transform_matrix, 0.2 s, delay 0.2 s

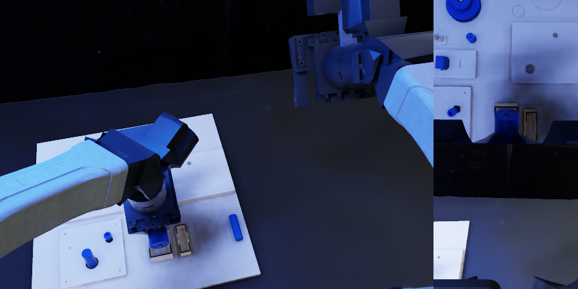R 337 -247 228, 74 2 -68, 2 -100 0, 74. L 232 46 69, 38 2 -92, 6 -100 1, 29. Camera -122 5 725, 61 -11 -78, -18 -98 0
right matrix: 0.676 0.022 0.736 0.337 0.011 -1.000 0.019 -0.247 0.737 -0.005 -0.676 0.228; gripper: 0.074
left matrix: 0.922 0.056 0.383 0.232 0.054 -0.998 0.016 0.046 0.383 0.006 -0.924 0.069; gripper: 0.029

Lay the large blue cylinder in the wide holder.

right matrix: 0.677 0.022 0.735 0.337 0.011 -1.000 0.020 -0.247 0.735 -0.005 -0.678 0.228
left matrix: 0.948 0.045 0.314 0.227 0.046 -0.999 0.005 0.047 0.314 0.009 -0.950 0.054; gripper: 0.000
